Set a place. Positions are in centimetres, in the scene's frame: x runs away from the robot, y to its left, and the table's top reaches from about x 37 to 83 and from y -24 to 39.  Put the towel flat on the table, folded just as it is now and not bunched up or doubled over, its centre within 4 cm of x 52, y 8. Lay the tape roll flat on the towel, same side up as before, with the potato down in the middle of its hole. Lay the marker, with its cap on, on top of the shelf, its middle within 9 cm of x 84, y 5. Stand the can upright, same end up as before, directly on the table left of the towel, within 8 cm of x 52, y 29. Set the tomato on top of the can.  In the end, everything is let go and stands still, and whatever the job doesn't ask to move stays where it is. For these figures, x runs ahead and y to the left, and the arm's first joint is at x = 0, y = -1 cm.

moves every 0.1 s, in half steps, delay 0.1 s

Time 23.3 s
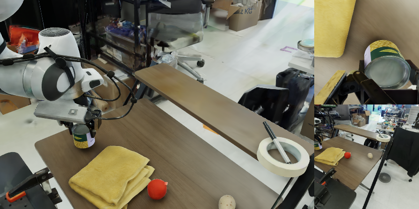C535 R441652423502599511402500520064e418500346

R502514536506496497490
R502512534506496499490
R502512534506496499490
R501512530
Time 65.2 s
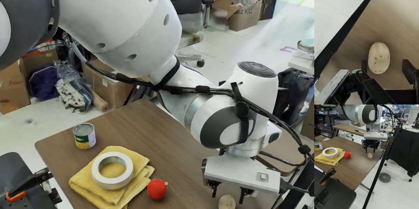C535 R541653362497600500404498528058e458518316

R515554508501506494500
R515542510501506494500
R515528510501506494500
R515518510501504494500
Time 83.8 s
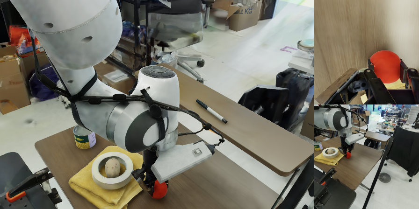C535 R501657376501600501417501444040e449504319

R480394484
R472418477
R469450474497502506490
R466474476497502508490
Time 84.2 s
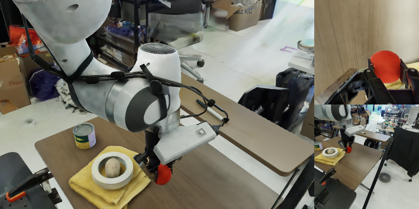C535 R502646376504600501417503444040e445498316

R468484478499502508490
R476486483499500506490
R487486490
R494488495
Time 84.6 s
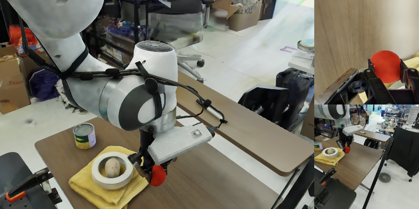C535 R498645374500600500416500445040e444495315

R500492500
hold
hold
R502504502
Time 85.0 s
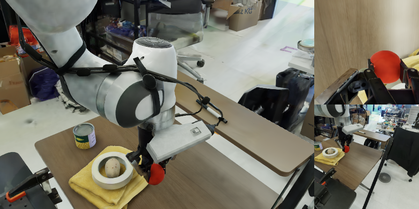C535 R498643373500600500417500444040e443494314

R502504502
R502504502
R502504502
R502504502
R502504502
R502504502
R502504502
R502504502
R502504502
R502504502
R502504502
R504504502
R504502502
R506502503
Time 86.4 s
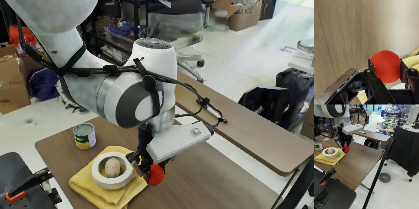C535 R497644373500600500417500444040e443494314

R490492517
R477484530
R456476549
R441466562
R435458561
R431458561498506500490
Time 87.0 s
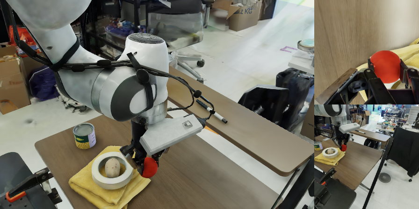C535 R492643381500600501418500442040e442494317

R425460554496506500490
R422464551496506500490
R420472551496506500490
R418476549496506500490
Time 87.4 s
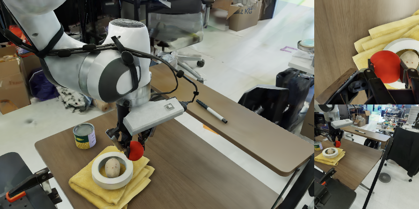C535 R483639392500600502419501442040e438492321

R418480549496506500490
R440482529496506500490
R442482530496506498490
R442482534496506498490
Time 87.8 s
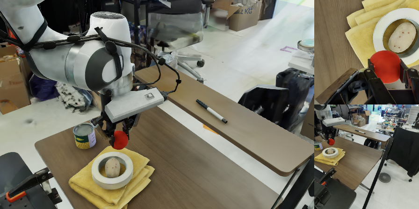C535 R471639401499600502419500442040e434492326

R433482545496506498490
R448482534496506498490
R447482538496506498490
R447484542496506498490
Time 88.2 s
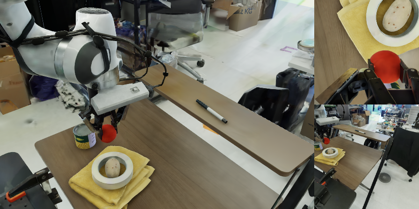C535 R462638408499600502418500442040e430492329

R440484552496506498490
R453486539496504498490
R449490544496504498490
R448494546496506498490
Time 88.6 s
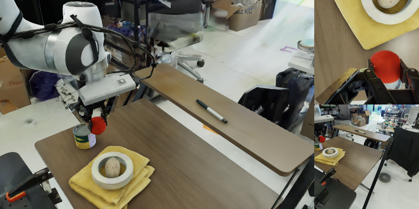C535 R454637415499600502418501442040e427492333

R446496550496506500490
R455498545496506500490
R463512538496504500490
R475522527496506498490
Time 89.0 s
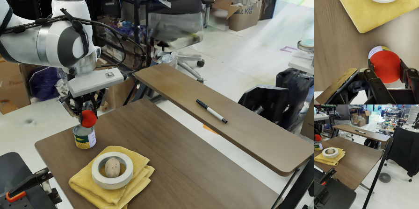C535 R447636422499600502418500442039e425493336

R481530522496506498490
R488530517496506498490
R494526515496504496490
R500522514496504496490
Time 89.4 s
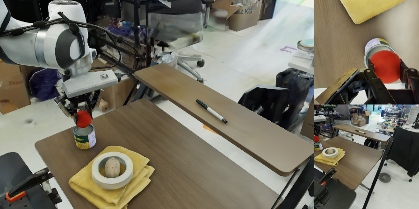C535 R443639424498600501418499443039e425496338

R500518514499504494490
R501516512499504494490
R501516512499502494490
R503514512499502494490
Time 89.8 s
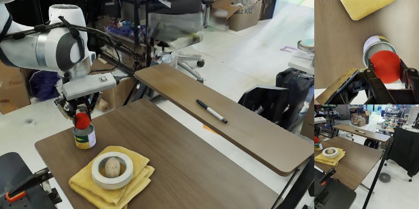C535 R441642426497600500418498443039e425498341

R507510509499502494490
R509506507499504492490
R511502505499504492490
R510502503499502492490
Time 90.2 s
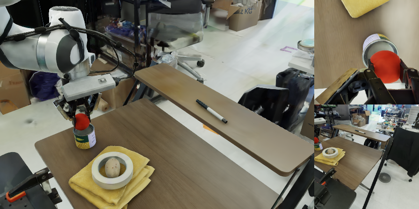C535 R441643427497600500418498443039e425499342

R510500503499502494490
R508500503
R506500501
R504502500
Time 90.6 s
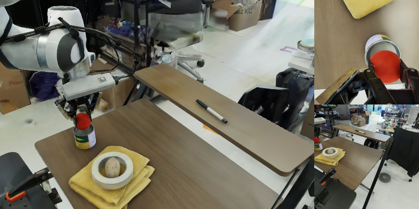C535 R442643427500600500417500444039e424499342

hold
hold
hold
R500506500
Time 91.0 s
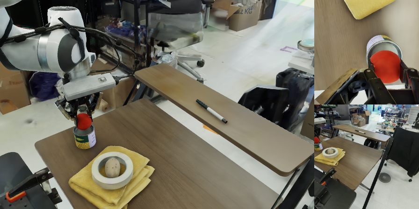C535 R442644427500600500417500444039e424500342

R500514504
R500514502
R500512502
R500510502500500500535
R500506502500500500535
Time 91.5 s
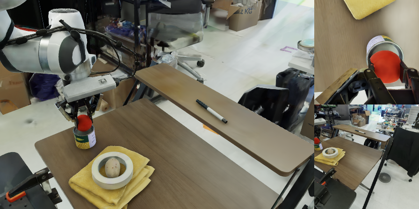C535 R442645428500600500417500444039e425501343

R500506502500500500535
R500504502500500500527
R498486498502500500517
R499468494502500500508
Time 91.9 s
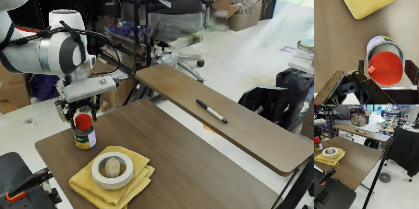C535 R442646428500600499417500444070e425501343

R495434487
R492404481
R487374470500500500506
R481356458498500502505
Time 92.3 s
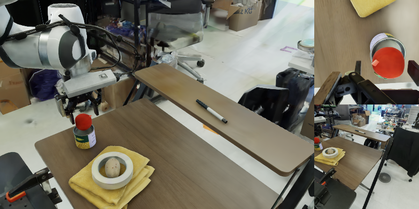C535 R443638430502600501417502444075e423497340

R479348451498500504514
R478348447497500506510
R480390449497498506508
R481434454499496506500
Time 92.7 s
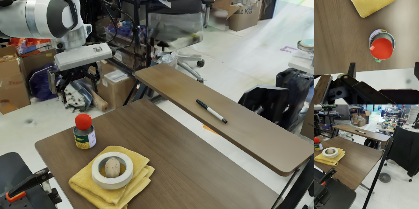C535 R443618428503600500416503446090e419487333

R480472460499496506500
R480494464499496508500
R483498470499496508500
R485494476499496508500
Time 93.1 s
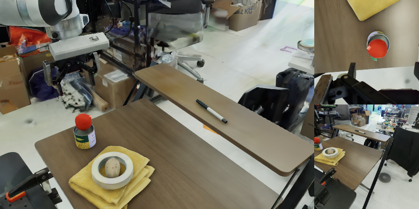C535 R442616425502600500416502446090e416484330

R490490481501496506500
R493488487
R495490491
R496494498
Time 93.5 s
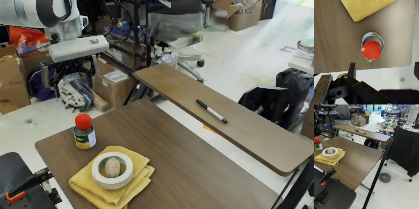C535 R441615423500600500417500445090e416482328

hold
R500502504
R502504504
R503504506
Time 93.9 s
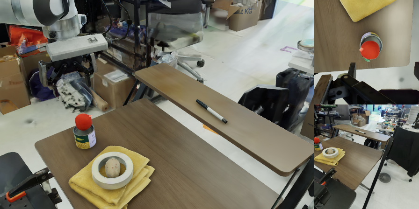C535 R440614423500600500417500444090e416482327

R503504506
R503504506
R503504506
R502504504
R502504504
R502504504
R502506504
R502504502
R502504502
R502502502
R502500504
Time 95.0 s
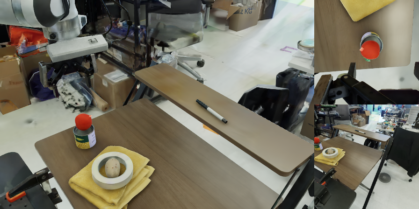C535 R440615422500600500417500444090e416482327

R502498504
R502498504
hold
hold
hold
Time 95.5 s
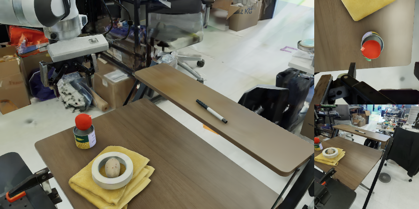C535 R441614423500600501417500444090e416482328

hold
hold
hold
hold
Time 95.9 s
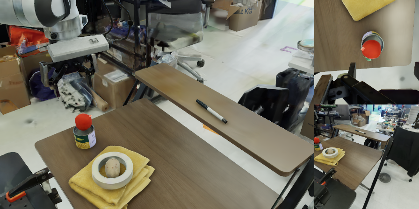C535 R441615423500600501417500444090e416482328

hold
hold
hold
hold
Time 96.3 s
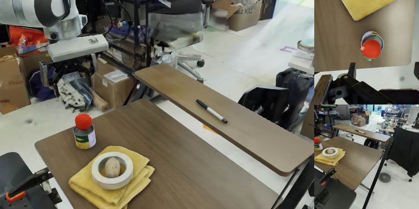C535 R440615423500600501417500444090e416482328

hold
hold
hold
hold
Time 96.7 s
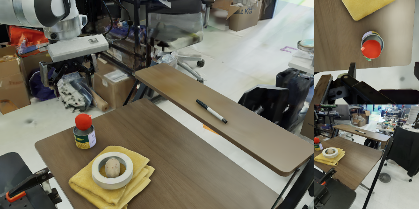C535 R440615423500600501417500444090e416482328

done
